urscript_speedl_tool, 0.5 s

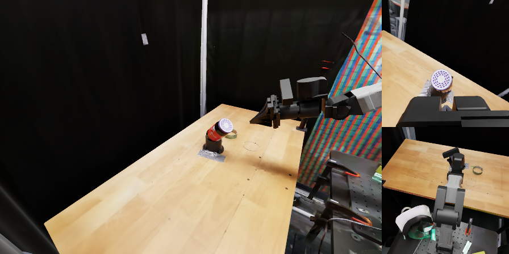R 240 283 534, -89 28 37, 24 -40 89, 0. Camera 474, 0 49 87, 100 1 0

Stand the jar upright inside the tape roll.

speedl(in_tool([0.026, 0.012, 0.028, -0.14, 0.30, -0.03]), a=5)
rq_move(13)
